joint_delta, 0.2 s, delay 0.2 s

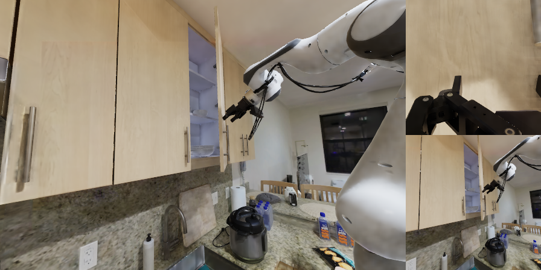R joints -10 -25 -19 -116 37 137 -53, 542 -236 879, 84 10 -53, -12 99 1, 88. Camera 30 449 709, 73 -68 10, -68 -73 -3

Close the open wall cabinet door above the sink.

R511577546557480550565500
